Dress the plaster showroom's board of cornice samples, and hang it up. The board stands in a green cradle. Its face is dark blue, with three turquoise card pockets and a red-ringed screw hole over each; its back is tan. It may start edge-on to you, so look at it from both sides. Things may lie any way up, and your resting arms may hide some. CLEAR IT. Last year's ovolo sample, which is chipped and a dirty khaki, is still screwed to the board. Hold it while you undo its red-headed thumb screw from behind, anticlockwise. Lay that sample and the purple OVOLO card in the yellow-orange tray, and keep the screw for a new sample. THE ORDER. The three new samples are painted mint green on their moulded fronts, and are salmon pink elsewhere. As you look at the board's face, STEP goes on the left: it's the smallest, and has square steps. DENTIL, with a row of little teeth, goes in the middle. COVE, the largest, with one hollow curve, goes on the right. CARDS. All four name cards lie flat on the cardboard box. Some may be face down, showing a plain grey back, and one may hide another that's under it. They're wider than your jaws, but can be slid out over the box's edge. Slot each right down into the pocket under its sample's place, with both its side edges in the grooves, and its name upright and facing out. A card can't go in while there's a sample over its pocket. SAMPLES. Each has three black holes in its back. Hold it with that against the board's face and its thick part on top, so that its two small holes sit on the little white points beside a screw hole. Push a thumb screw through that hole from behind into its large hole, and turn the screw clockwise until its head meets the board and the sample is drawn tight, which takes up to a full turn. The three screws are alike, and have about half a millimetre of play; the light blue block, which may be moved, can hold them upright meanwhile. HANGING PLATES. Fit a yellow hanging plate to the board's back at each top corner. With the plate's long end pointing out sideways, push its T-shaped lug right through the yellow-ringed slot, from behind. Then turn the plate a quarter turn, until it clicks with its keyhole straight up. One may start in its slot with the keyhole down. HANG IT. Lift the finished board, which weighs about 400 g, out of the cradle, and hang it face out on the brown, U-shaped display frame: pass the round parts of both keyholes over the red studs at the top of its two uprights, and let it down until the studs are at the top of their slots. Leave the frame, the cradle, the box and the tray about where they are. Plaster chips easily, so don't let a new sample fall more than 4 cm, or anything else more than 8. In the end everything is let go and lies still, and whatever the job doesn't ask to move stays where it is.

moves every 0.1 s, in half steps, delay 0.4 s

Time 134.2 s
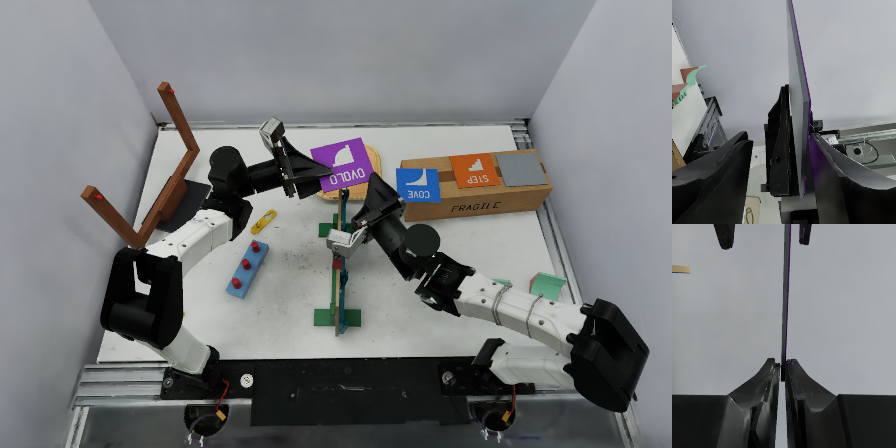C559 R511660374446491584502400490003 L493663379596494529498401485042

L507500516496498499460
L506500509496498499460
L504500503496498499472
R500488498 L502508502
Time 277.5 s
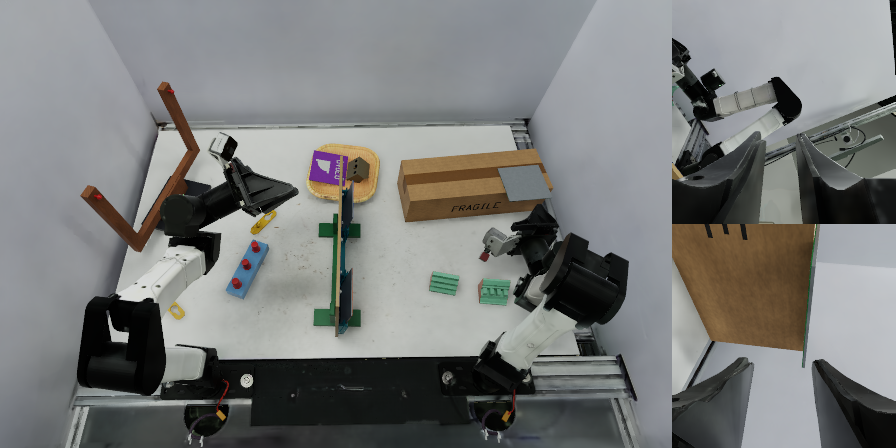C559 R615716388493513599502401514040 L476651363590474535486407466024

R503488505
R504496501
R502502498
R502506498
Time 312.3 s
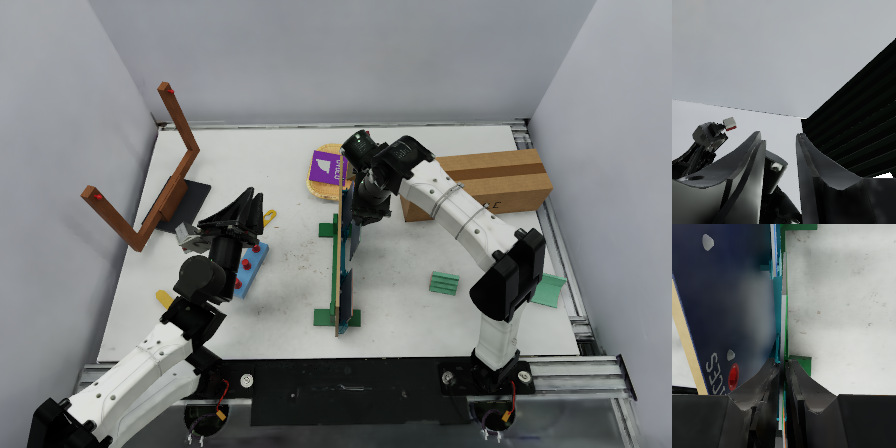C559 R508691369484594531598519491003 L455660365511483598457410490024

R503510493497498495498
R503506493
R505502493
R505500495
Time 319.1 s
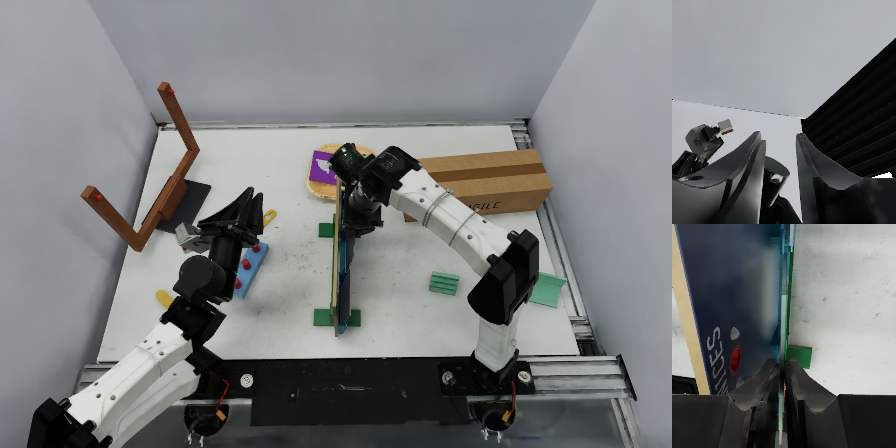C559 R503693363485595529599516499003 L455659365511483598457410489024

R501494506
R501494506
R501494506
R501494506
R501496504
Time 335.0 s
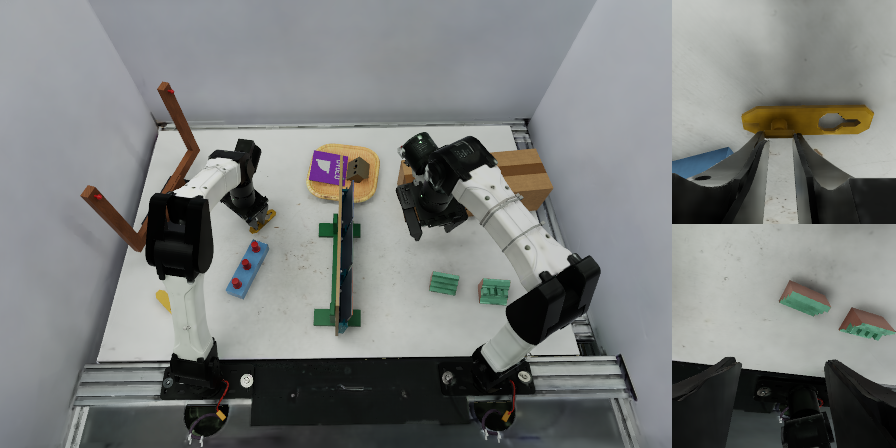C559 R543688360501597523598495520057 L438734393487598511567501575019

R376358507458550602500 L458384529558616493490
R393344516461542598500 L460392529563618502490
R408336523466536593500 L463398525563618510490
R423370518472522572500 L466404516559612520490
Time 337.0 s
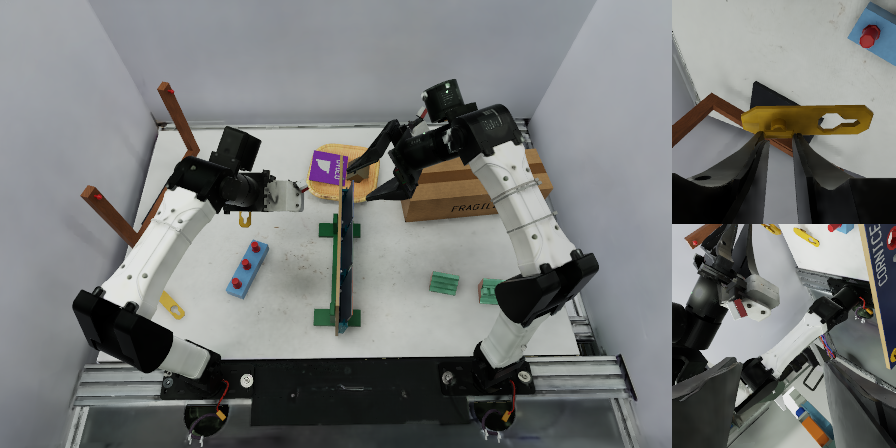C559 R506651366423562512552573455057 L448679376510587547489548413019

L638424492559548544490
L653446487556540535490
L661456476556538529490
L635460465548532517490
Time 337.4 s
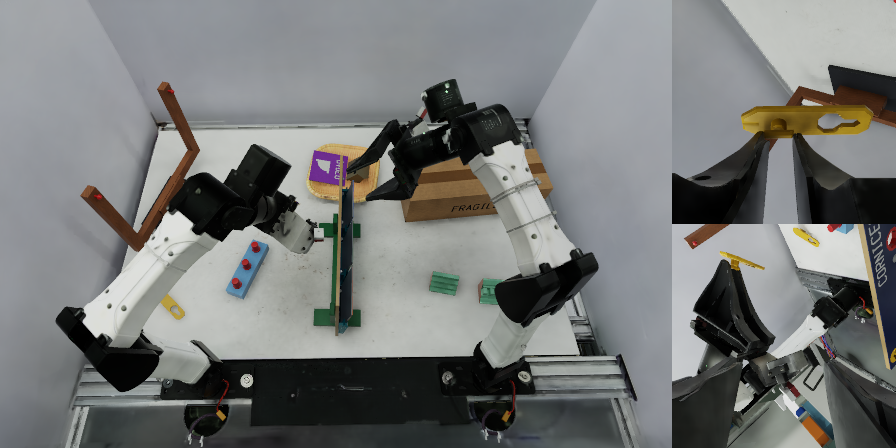C559 R506652366423562512552573455057 L461663366509580559442553438019

L608464460539526510490
L557464476526512501490
L525464488519504496490
L505466495514500492490
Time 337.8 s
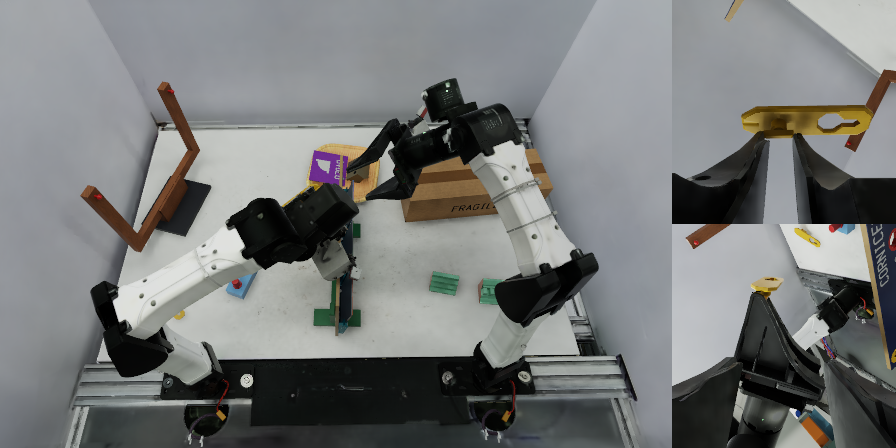C559 R506651366423562513551573456057 L487662362511568572417546469019

L501464494512500490490
L502468492510500490490
L502470490508500491490
L500474490506500491490
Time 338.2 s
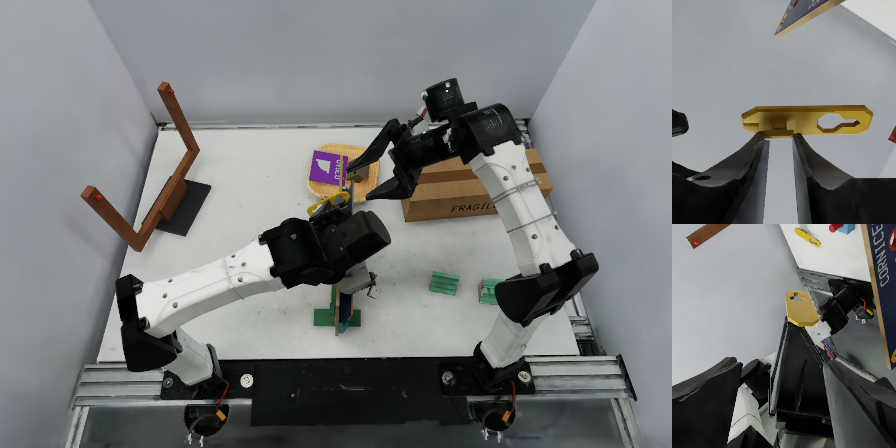C559 R506651366423562513551573456057 L497662359513562577412543481019

L498476491503500493490
L495480495503500493490
L494482497503500493490
L496486497501500494490
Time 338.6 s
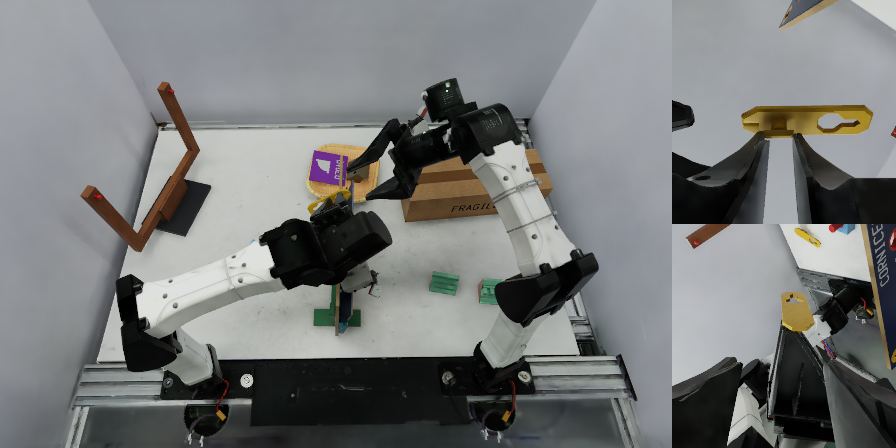C559 R506651366423562513551573456057 L497660359514560579412544482019

L500494500
L504504501
L504506501
L504506501
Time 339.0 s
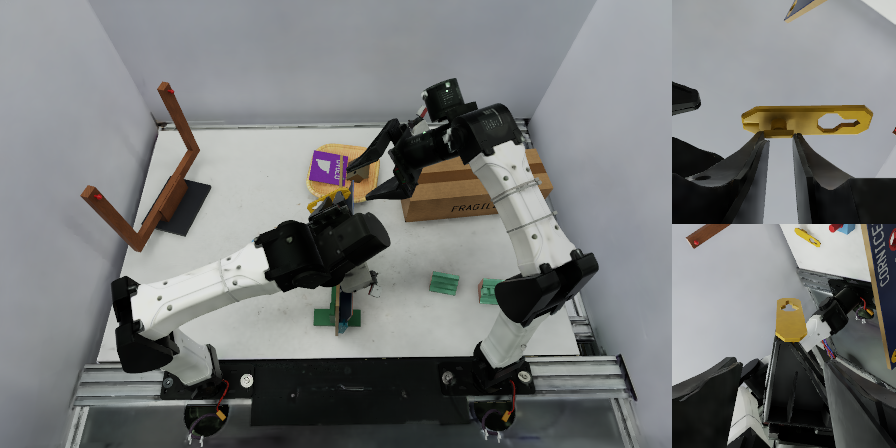C559 R506651366423562513551573456057 L497658358515558580413547483019

L504506501
L504506501
L504504501
L504504501
L504504501
L502506500
L500506500
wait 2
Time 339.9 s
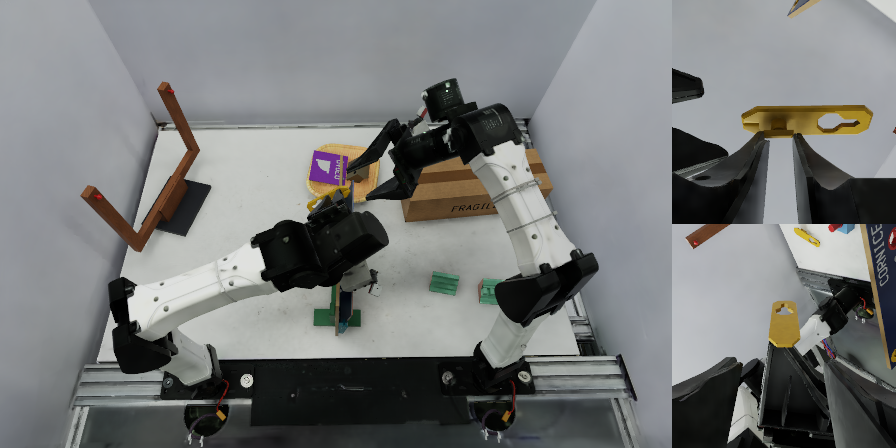C559 R506651366423562513552573455057 L497657358516557580414548483019

hold
hold
hold
hold
R485504491506502503500
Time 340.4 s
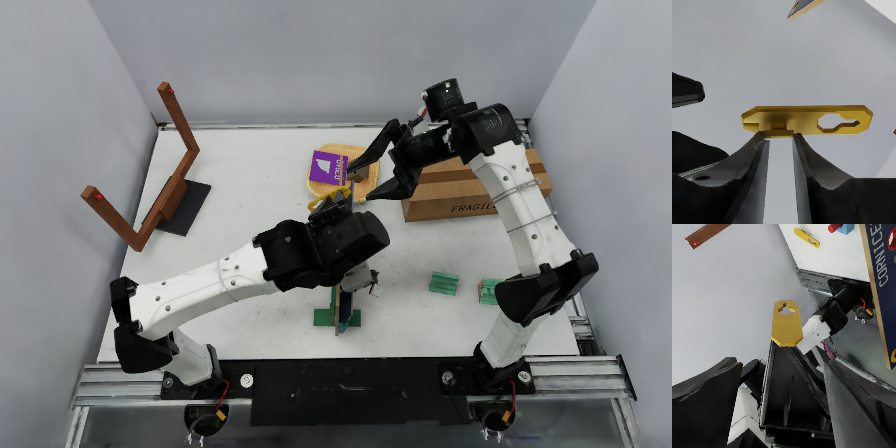C559 R506651366423562513552573455057 L497657358516558580414547483019

R473510483509502504500
R473510483509502504500
R475506491509504504500
R480504508509504506500
R479514512506504503500
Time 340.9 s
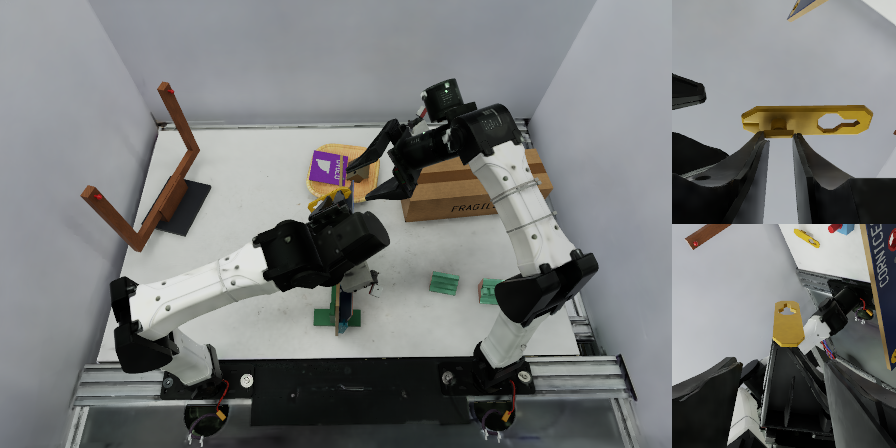C559 R505652365423562513552573456057 L497657358516558580414547483019

R480520510
R482518509
R484520507
R487522506
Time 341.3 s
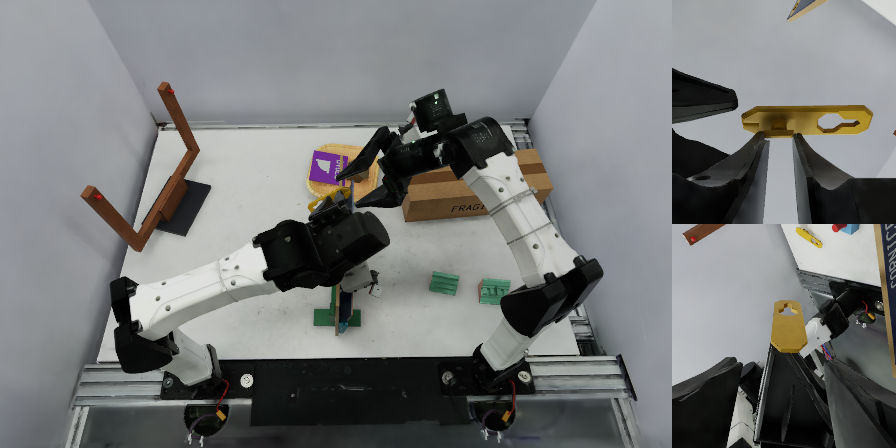C559 R501653363422561514551575458057 L497657358516558580414547483019

R487524504500502500500
R487520502
R491514502
R495510503
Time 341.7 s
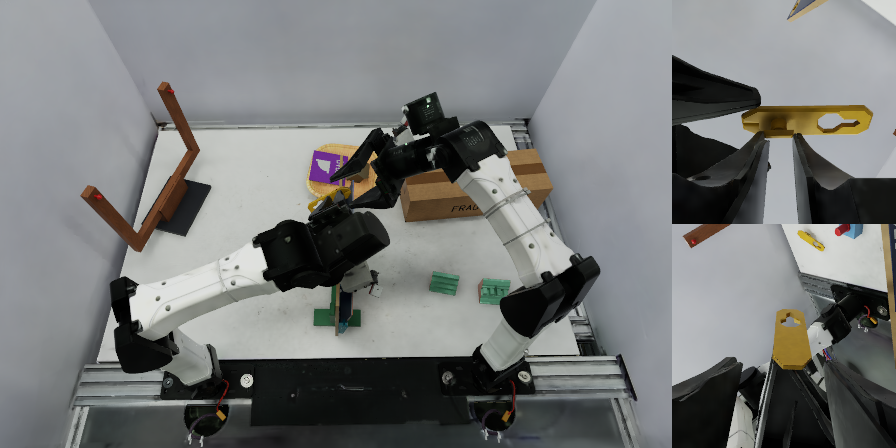C559 R498655363422561515551575458057 L497657358516558580414547483019

R500510502
R502510502
R502510502
R502508500
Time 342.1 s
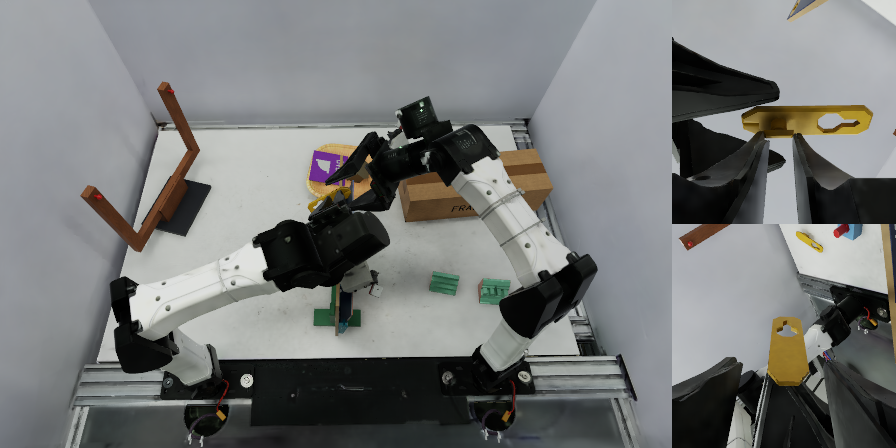C559 R496657363422561514551575458057 L497657358516558580414547483019

R502506500500500500460
R502498500500500500460
R502492498502500502460
R502494498502500500475
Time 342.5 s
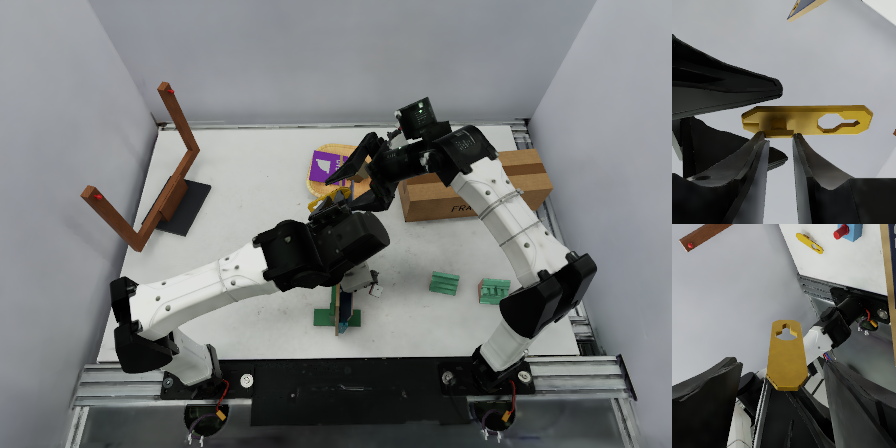C559 R496658364422561514551575458057 L497657358516558580414547483019

R502494498502500500475
R502494498502500500475
R502494498
R502494498
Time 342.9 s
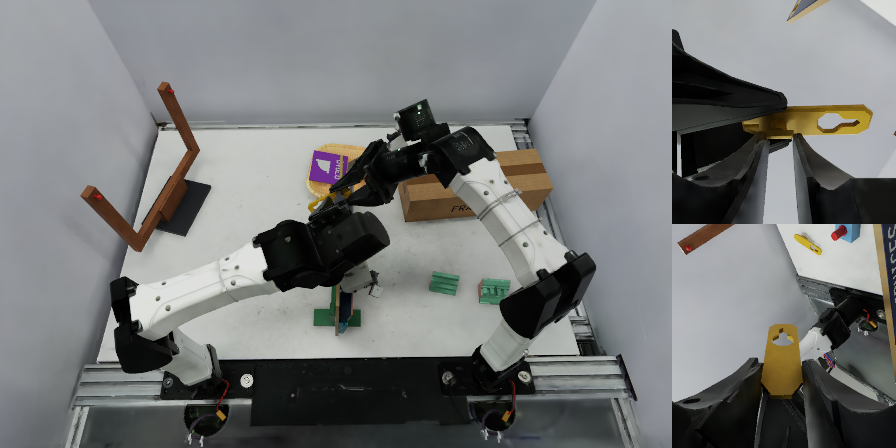C559 R496659364423562514551574457026 L497657358516558580413547483019

R502494498
R502494498
R502494498
R502494498
R500494498
R500496498
R500496500
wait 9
R498496498
R498496498
hold
hold
hold
hold
hold
L482490476499496504490
L464480454498492508490
L448470441498488512490
R501498504 L450468444498490512490
R508504522502508498490 L470446431499498504490
R513516539503514494490 L489428420500504498490
R517524550504518491490 L490436433
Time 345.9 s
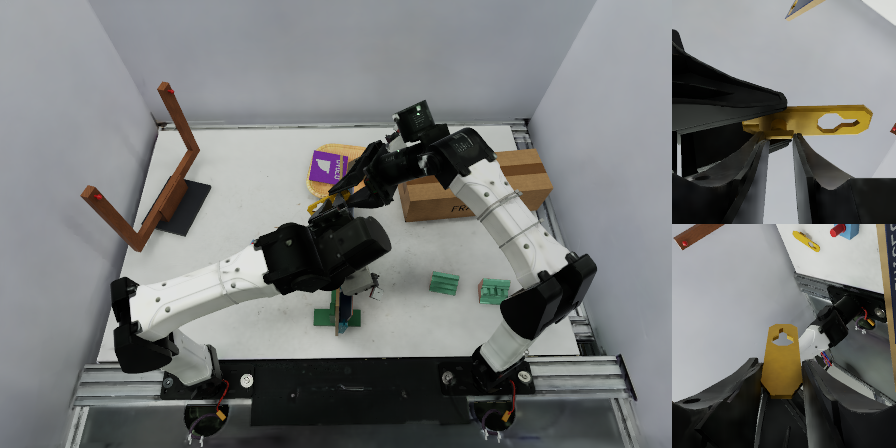C559 R495658361422561512552575458026 L497657355515558580414547482019

R515538568507524485490 L489452451
R512558586506528481490 L483474470
R511566594506530479490 L484482479
R512568596506530479490 L486482479
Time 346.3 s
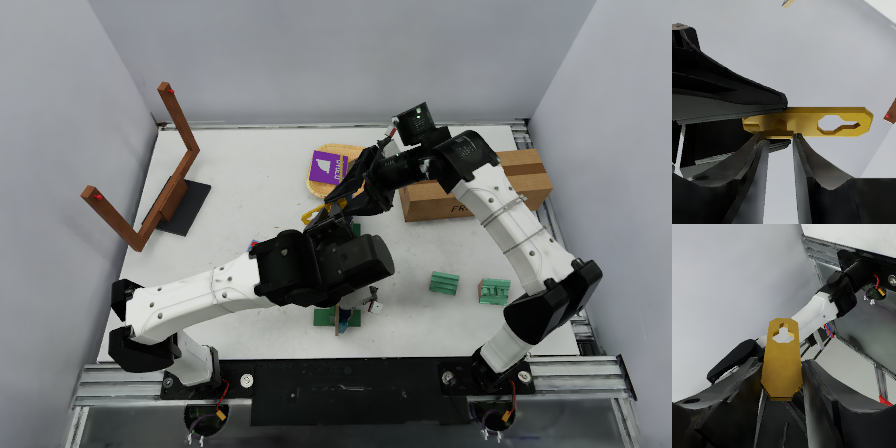C559 R494651353416555503550578461026 L496650347514558580413547482019

R512568596506530479490 L486482479
R512566596506530479490 L485482481
R512568596506530479490 L485482481
R509556581506526481490 L485482481
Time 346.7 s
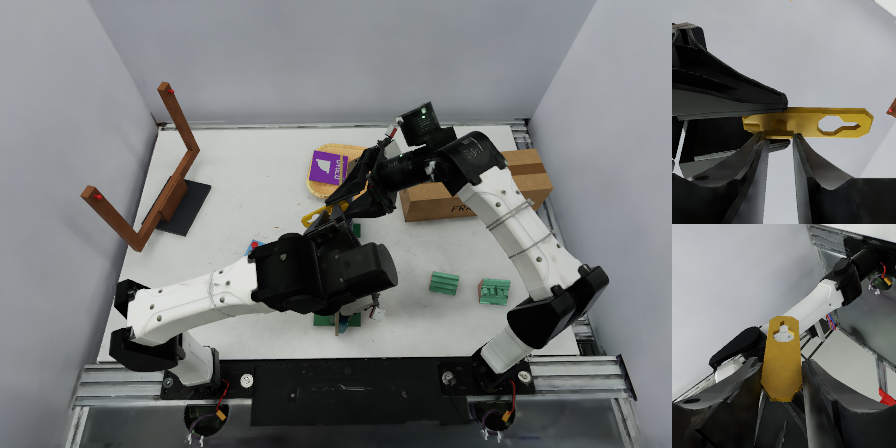C559 R494649350415553501549579462026 L496648345515557581413547483019

R505546568505522485490 L485482481
R502536553503520486490 L485482481
R498526540502516488490 L485482481
R497514528502512492490 L487482481
R493506515501510494490 L487482483
R491498504501506496490 L489484484
R489490494498504498490 L490486486
R493492497 L492488488
R495500503 L495494493
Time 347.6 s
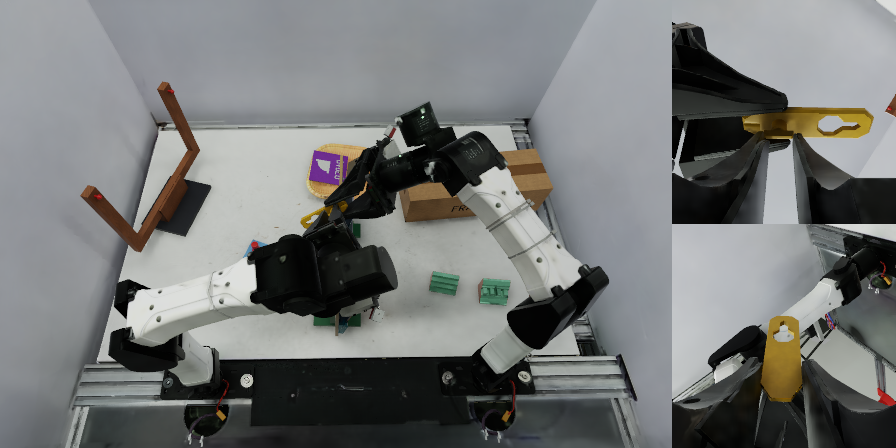C559 R494648350415553501549579463026 L496647344514556581414547483019

R498506510498506498490 L496500497
R498506510500506498490
R498506510
R498506510
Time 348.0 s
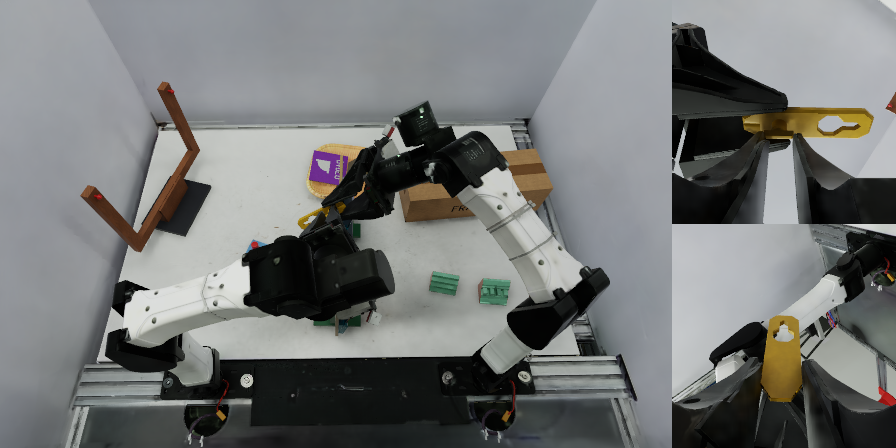C559 R493646348415553501549579463026 L495646342515556581414547483019

R498506510
R500506510
R500506510
R500506510
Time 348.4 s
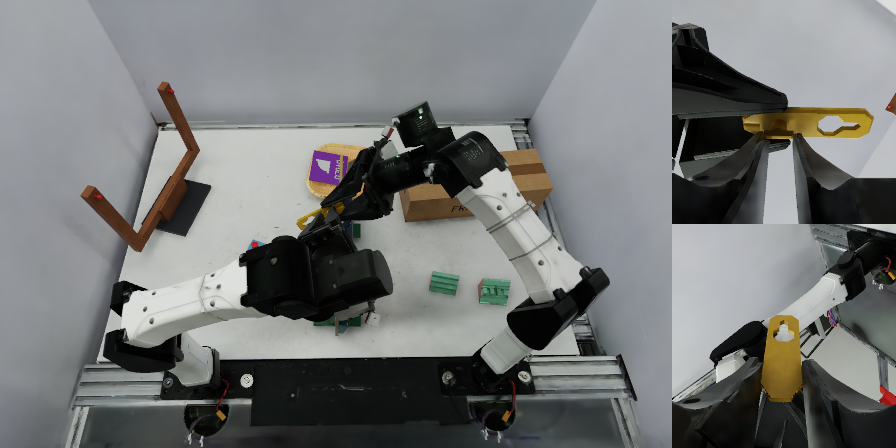C559 R493646348415553500549579463026 L494645342516557581414548483019

R500506510
R500506510
R500506508 L502502500500498498522
R498506508 L502502500500498498522
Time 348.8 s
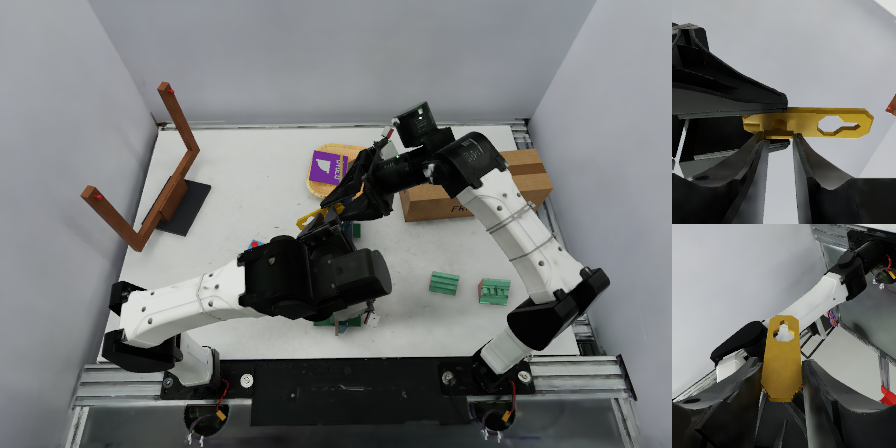C559 R492646348415553501549579462026 L494645342516557580414548484019

R498506508 L502502500500498498520
R498514498493498497490 L506496503
R498520491487496495490 L507494505
R498522489487496493490 L507494505
R498520489487496493490 L505494505
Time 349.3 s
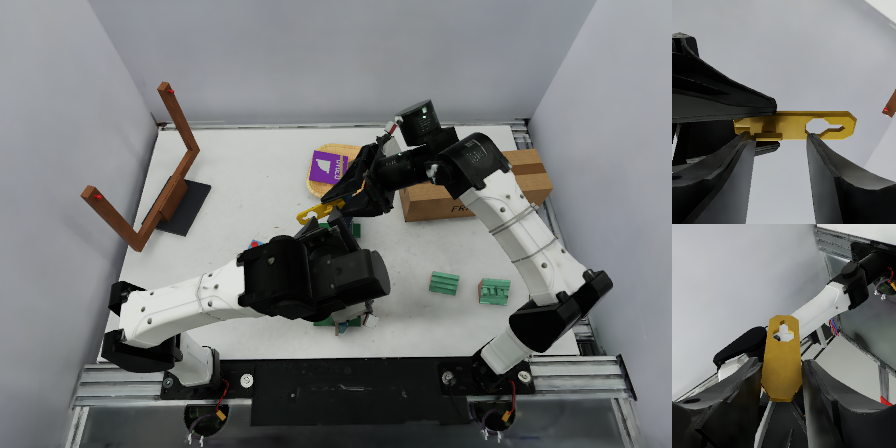C559 R493645350415552506547581465026 L493646341516559579414547482039

R498520491487496495490 L507494503
R499516496489496496490 L507494503
R500510490494492499490 L506496503
R501502482500486502490 L504496503
R518508514504488503490 L504498503
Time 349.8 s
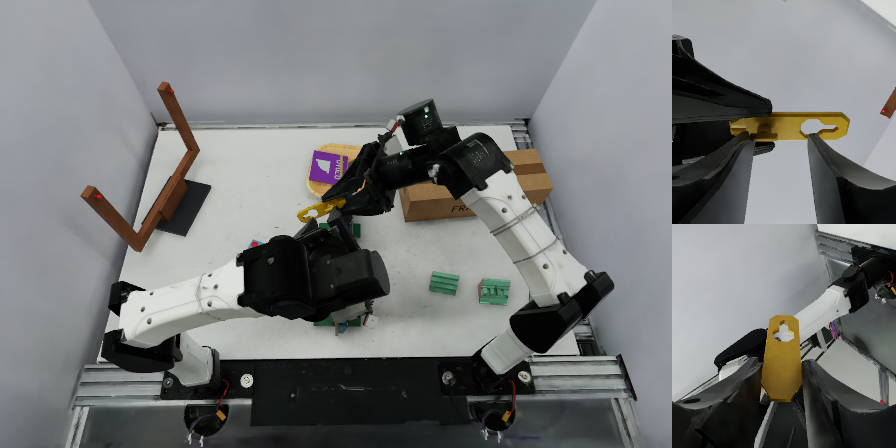C559 R493645350415552506547581464026 L493646341516559579414547482040

R533520551506492503490
R545528592504500503490
R547528615506504503490
R529504573509500506490 L502504500
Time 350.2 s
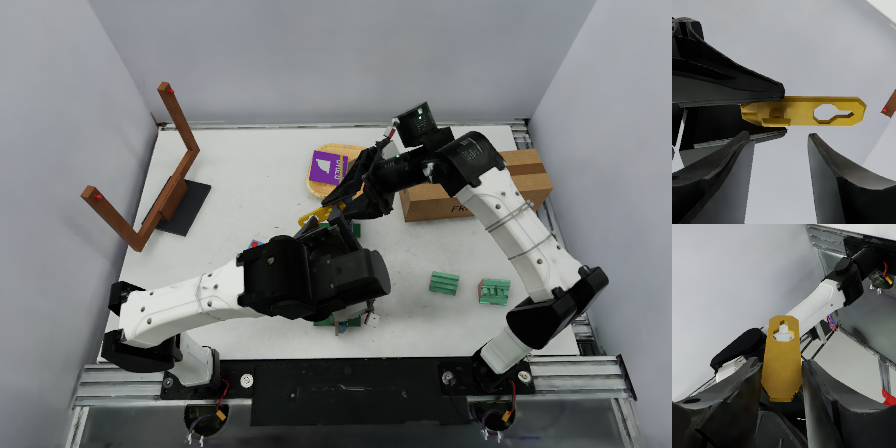C559 R493648349416555501550578462026 L494646341516558580415549482040

R513482529515494507490
R502468492515490507490 L500508498494498497500
R495460483515490509490 L499514494491496492500
R491458496522490510490 L496530497478484477516
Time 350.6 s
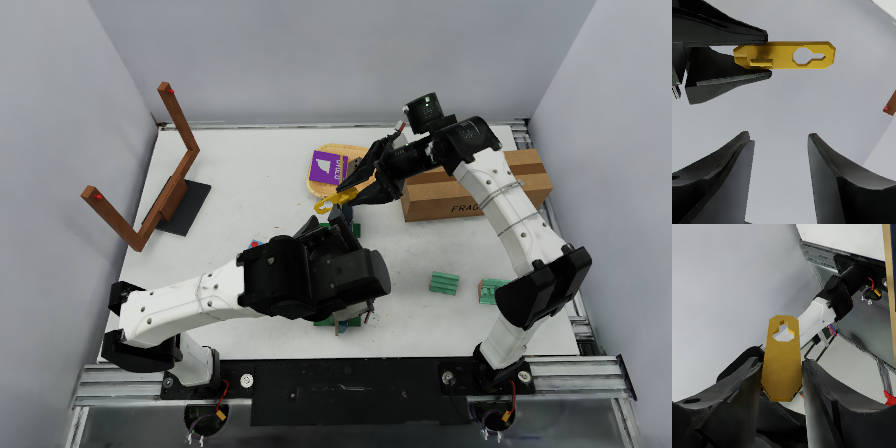C559 R500657364418557502550574455026 L494645342516557580414548483040

R488456508532492514490 L492544498466472465516
R506454511552494518490 L486560510451454448512
R524456513569498521490 L478570518442440440500
R561468491590506521490 L472574519436430433500
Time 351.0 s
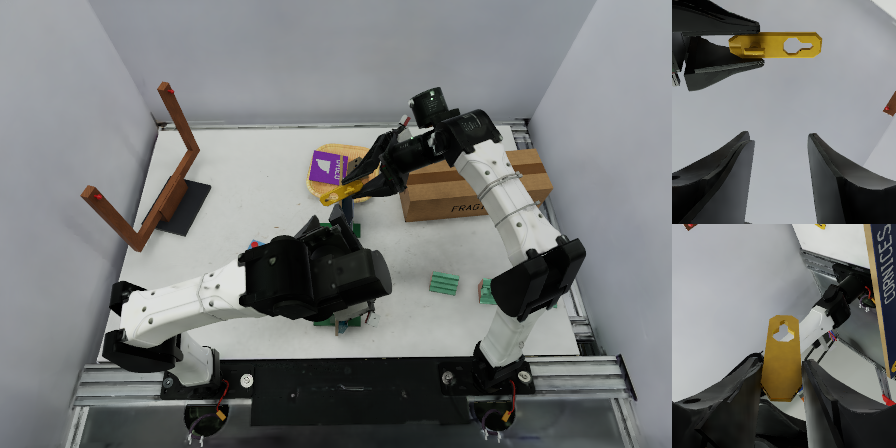C559 R502657367417556503550575457026 L494646342516558580415549482042

R592470479604512522490 L471574511434426430500
R606500465611516515490 L478570500432424428500
R607528462613518507490 L485566493432424428500
R585552470604512489490 L490560488432422430500
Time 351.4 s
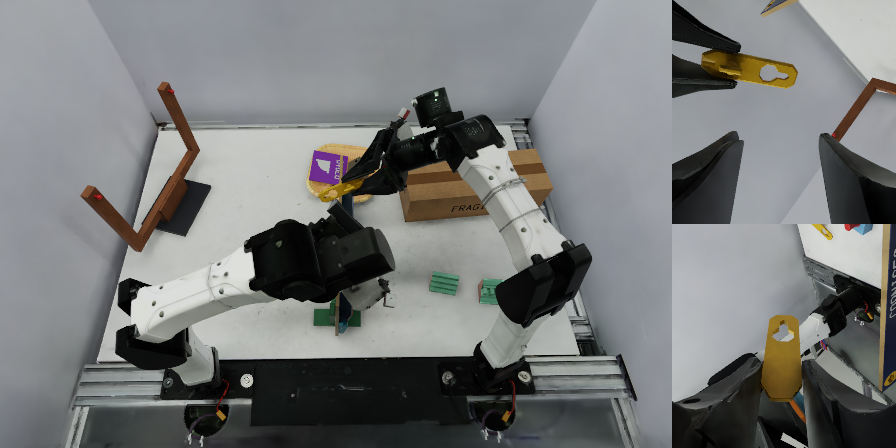C559 R503656367415551509547583470026 L493651346514567573433561457056

R567560480595510473490 L495556485430420431500
R527502509596496457490 L501546482430418431500
R501460527594488445490 L506536481430416431500
R481424535592480436490 L512526478432416432500
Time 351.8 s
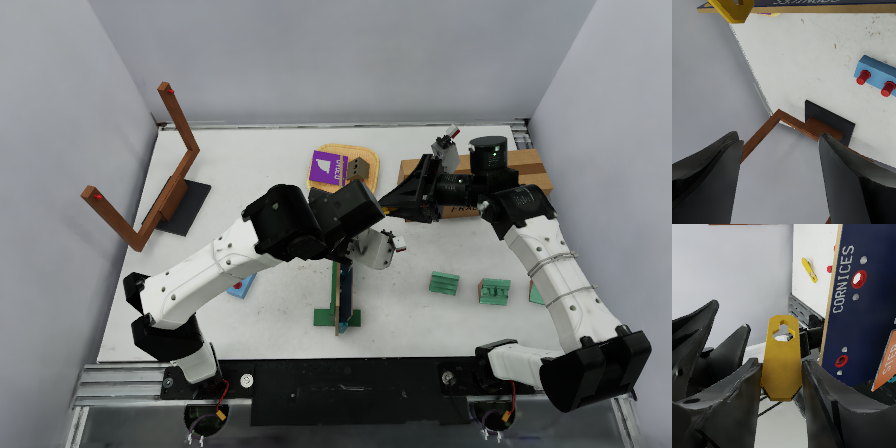C559 R520662357414537535540592503026 L488659351514580558476560423056

R475400534592476432490 L518518479432416432500
R485408526587476429490 L522512482430418431500
R493418515583478426490 L525506486430418431500
R502430509579478426490 L528500493427418433500
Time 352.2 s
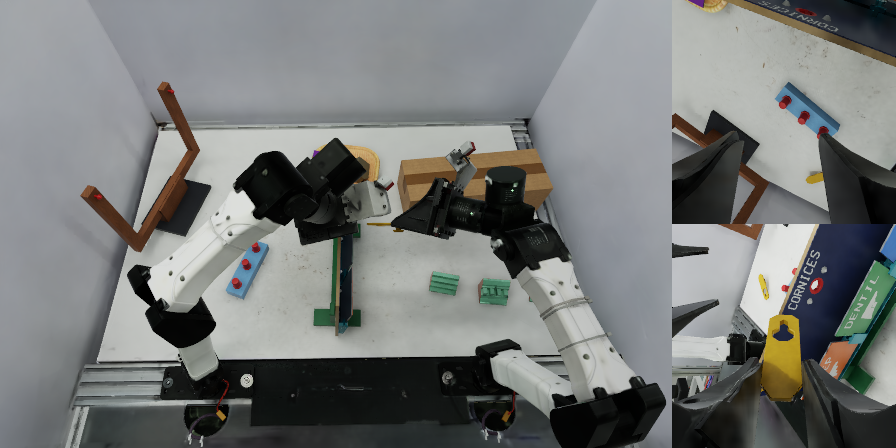C559 R523663353417535545553576539026 L486664355520588542526537411056

R507438503577476425490 L531492498428418431500
R516442499577474425490 L534486502426420431500
R521442498579474426490 L531478506426422431500
R511426504584476435490 L526474511423424432500
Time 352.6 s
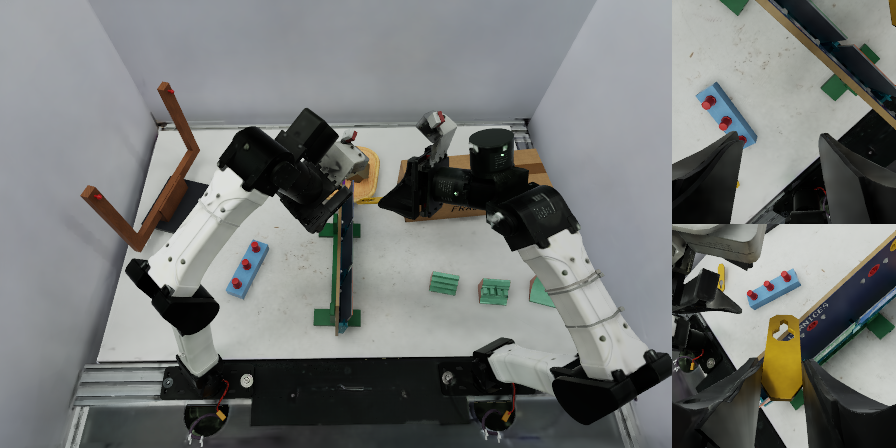C559 R517647355420539546559536573026 L484667357530591529567501426056

R500406510588480446490 L523466517421426432500
R470426539579486460490 L516456521420428430500
R443456564569494468490 L511450527418430429500
R427514592552506475490 L500444531416434427500
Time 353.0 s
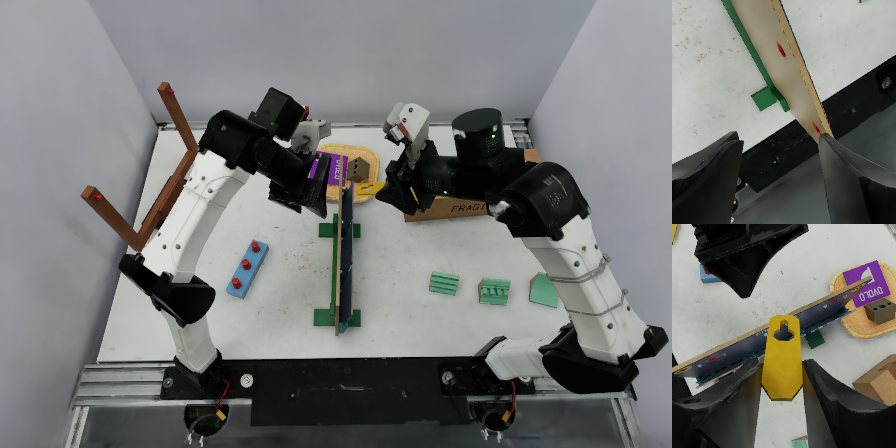C559 R514636352425546547547489587026 L484667361545587519586463464056

R413540614543512486490 L493432537417434425500
R415574612534514490490 L481432547423438426500
R419586605530514492490 L471432556430440430500
R432578581525512495490 L485450536444456442500
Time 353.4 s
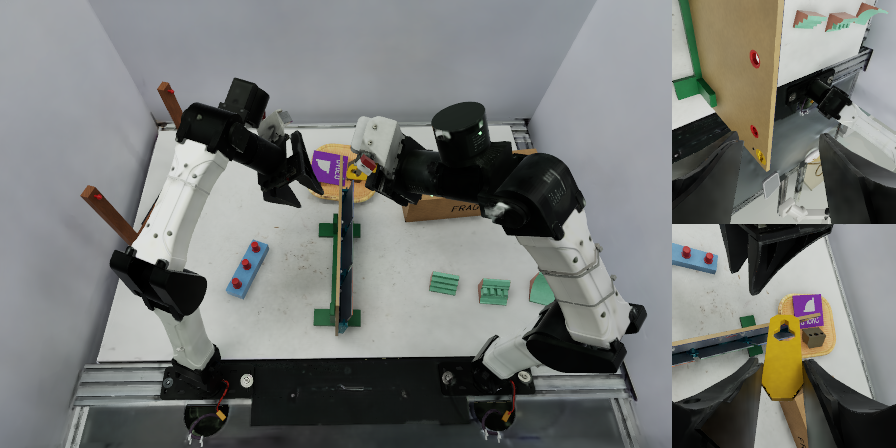C559 R507628353426545550529453584026 L481664367562577514576437514056

R443564562521510496490 L503468515454472452500
R465522544520510504490 L516472493468488465500
R479488533519508508490 L518462481483498472500
R489470526519508510490 L515454476494502477500
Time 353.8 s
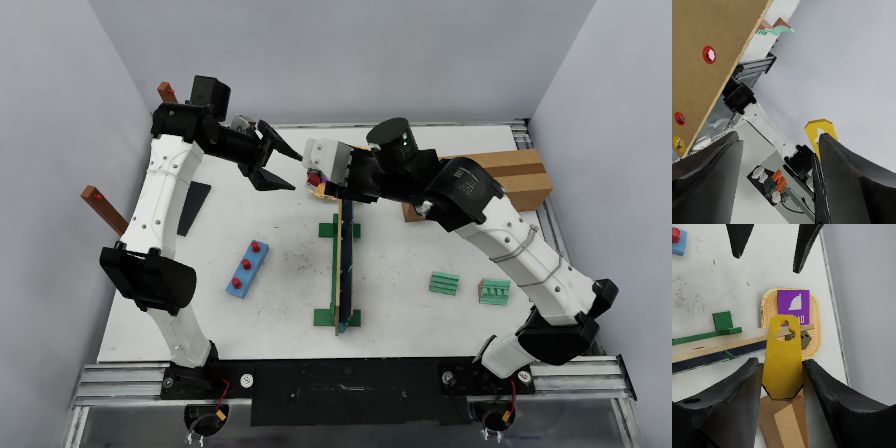C559 R496648366433551555522444580026 L475659377576563516545432558056

R494470521515508509490 L513458474496504479500
R497474518513508507490 L511460474498504481500
R497478516511508506490 L510464471497504483500
R497480514511506506490 L509468473497504485500
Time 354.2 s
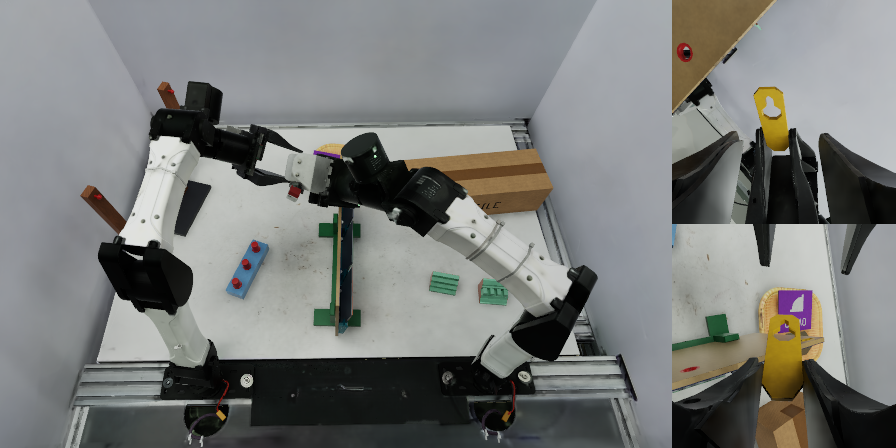C559 R491657370435552556521441578026 L475661381580558516530438572056

R498486510507504503490 L506476481498504489500
R499494504 L506488491497504493500
hold
L502506502
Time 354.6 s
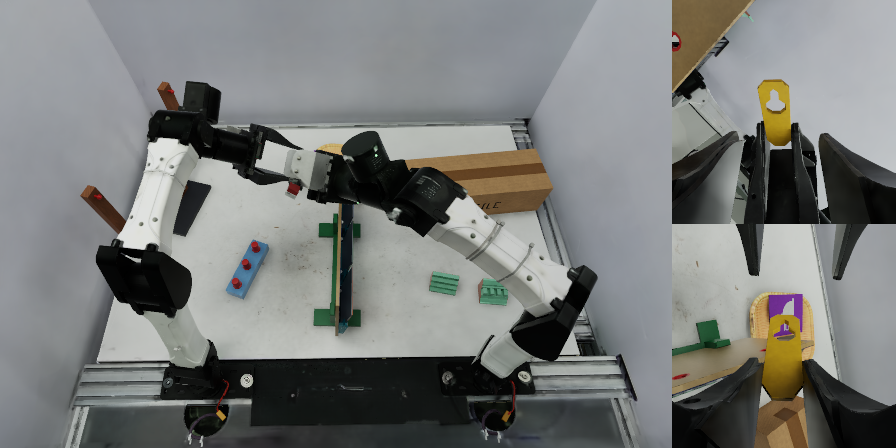C559 R490654372435548559523439575026 L475658380582555517527437572056

L502508502
L499508504
L499508504
L499508504
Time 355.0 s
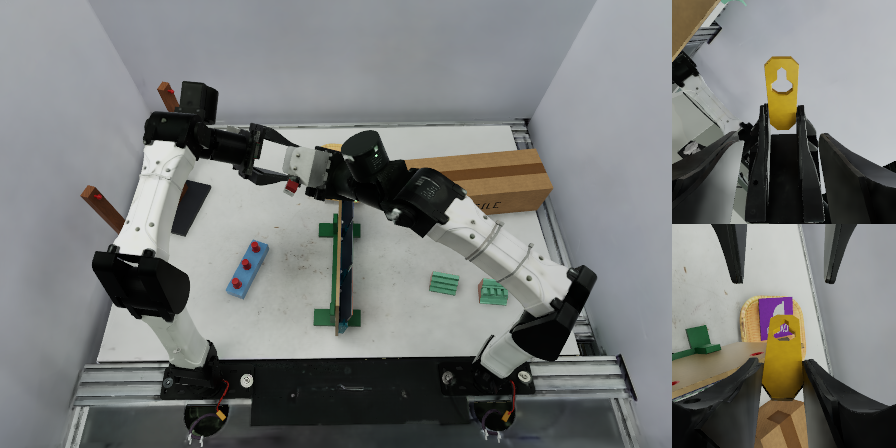C559 R490653373436545562525437573026 L476654377585551515526435572056

L501508504
L499504504
hold
hold
hold
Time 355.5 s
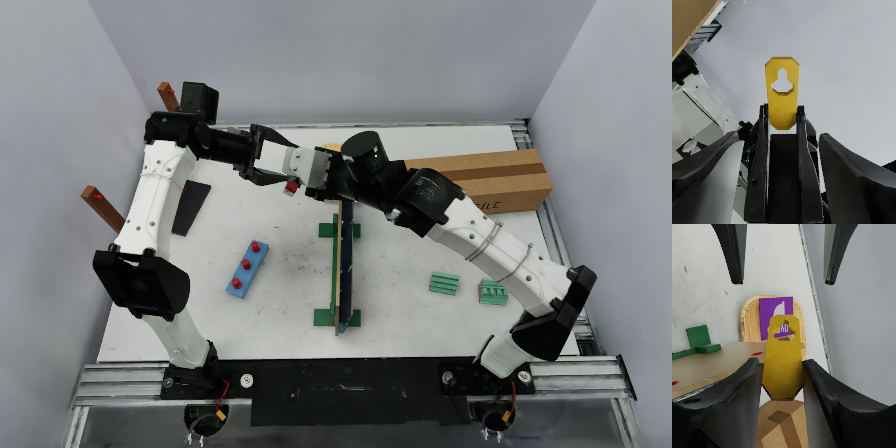C559 R490653373436546562525437573026 L476655378585551515526437573056

hold
hold
hold
hold
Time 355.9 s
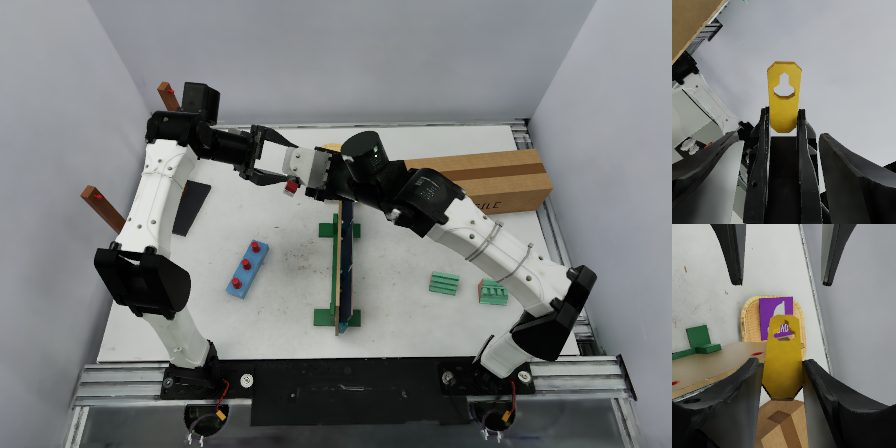C559 R490653373436546562525437573026 L476656378585551514526437574056

L519510508504500499500
L534516515505502497500
L537518517
L538520515
L532524516
L527530517496494499500
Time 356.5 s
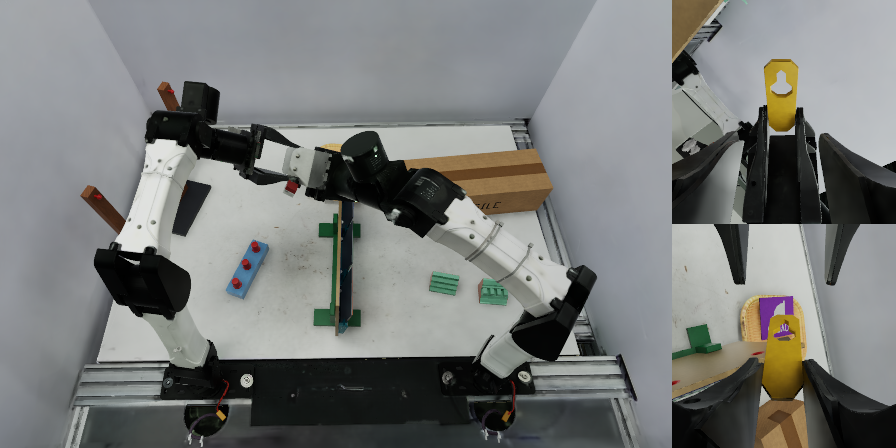C559 R490653373436546562525437573026 L477655378585551514526436572056

L526530515496494499500
L522522514
L519516510498496500500
L517514505
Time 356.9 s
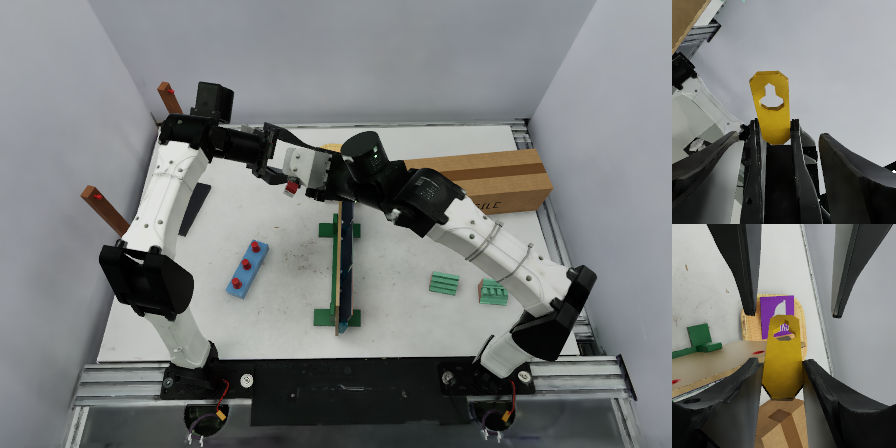C559 R490653373436546562525437573026 L482657379586549513527434570056

L516518501
L516522501496498501500
L510518500
L506510501
